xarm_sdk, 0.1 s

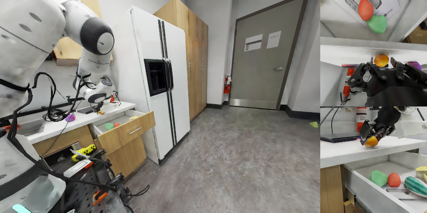R 506 -328 221, 72 12 -69, -17 99 0, 67. Camera -439 -182 449, 71 -63 -30, -69 -71 -13
arm.set_servo_cartesian([506.5, -327.9, 221.2, -179.7, 46.6, -170.0])
arm.set_gripper_position(639)

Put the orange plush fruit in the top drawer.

arm.set_servo_cartesian([511.7, -329.2, 215.3, -181.1, 47.7, -171.9])
arm.set_gripper_position(250)
